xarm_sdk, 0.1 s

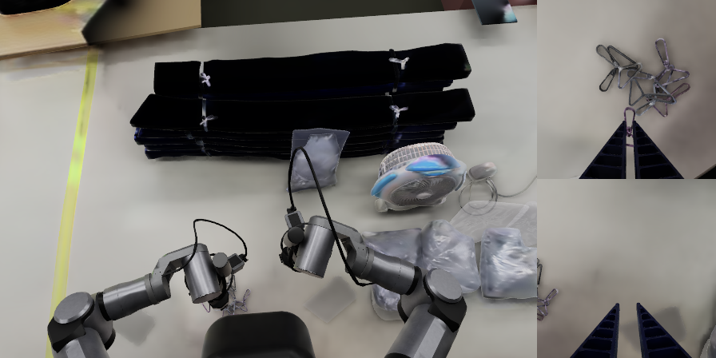R 374 -144 139, 27 8 -96, 24 -97 -1, 22. L 301 104 64, 3 -4 -100, -80 -60 0, 10. Camera 50 -44 1299, 44 -2 -90, -8 -100 -1
right.set_servo_cartesian([374.3, -143.9, 139.4, -179.4, -16.1, 13.8])
right.set_gripper_position(179)
left.set_servo_cartesian([300.7, 104.2, 63.8, 179.9, -2.7, -53.2])
left.set_gripper_position(80)

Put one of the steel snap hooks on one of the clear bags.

right.set_servo_cartesian([370.1, -136.1, 136.7, -179.3, -15.7, 14.6])
right.set_gripper_position(171)
left.set_servo_cartesian([300.0, 115.6, 65.0, 180.2, -2.5, -52.4])
left.set_gripper_position(0)
